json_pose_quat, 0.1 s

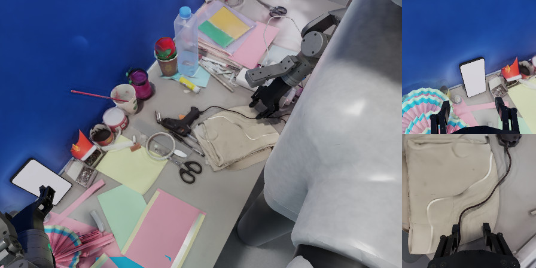R 185 -215 47, 30 40 -86, 80 -59 1, 39. L 456 329 217, 77 -22 -61, -26 -96 2, 72. Camera 99 248 763, 23 -38 -90, -85 -52 0
{"right": {"position": [0.185, -0.215, 0.047], "rotation": [0.115, -0.862, -0.436, -0.234], "gripper": 0.039}, "left": {"position": [0.456, 0.329, 0.217], "rotation": [0.066, 0.888, -0.115, 0.439], "gripper": 0.072}}

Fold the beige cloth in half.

{"right": {"position": [0.181, -0.210, 0.063], "rotation": [0.116, -0.860, -0.438, -0.234], "gripper": 0.040}}
